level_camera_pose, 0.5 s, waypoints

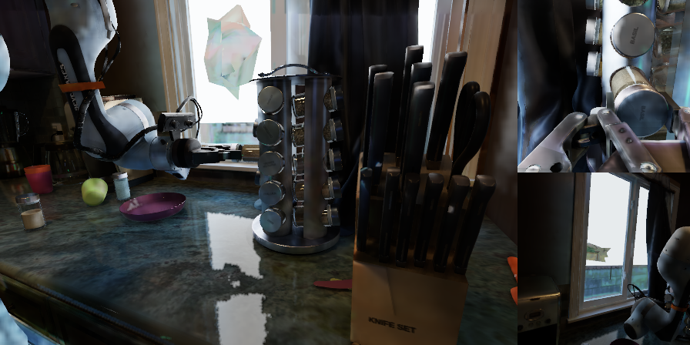R -48 96 595, 97 0 -24, -24 0 -97, 46. Camera 278, -1 24 97, 100 4 0
R488524399597500476476500403046

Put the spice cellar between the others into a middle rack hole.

R500524396597499475475500403005
